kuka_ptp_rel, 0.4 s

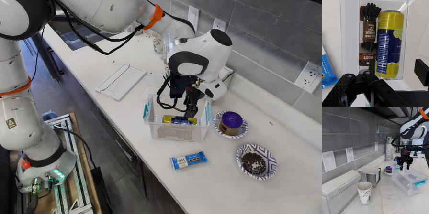R joints 8 13 -22 -117 13 120 8, 535 -89 136, -12 15 -98, 49 87 7, 63. Camera 213 -518 758, 29 59 -75, 90 -44 0

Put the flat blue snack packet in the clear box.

PTP_REL {A1 -2.50, A2 -7.55, A3 -4.18, A4 -1.86, A5 -8.30, A6 -0.45, A7 -9.88}
GRIP(51.1)
